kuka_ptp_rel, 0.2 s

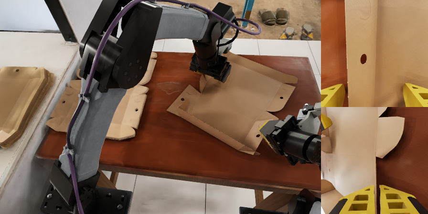R joints -15 54 9 -8 -36 35, 224 -190 31, 62 44 -65, -34 -60 -73, 1. L joints -33 131 101 -40 1 -7, 428 -55 15, 26 -20 -94, -45 -89 7, 59. Camera -84 -4 542, 57 15 -81, 15 -99 -8

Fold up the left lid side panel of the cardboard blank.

R: GRIP(0.0)
L: PTP_REL {A1 0.02, A2 -1.28, A3 -2.31, A4 0.97, A5 0.20, A6 0.00}
L: GRIP(59.5)
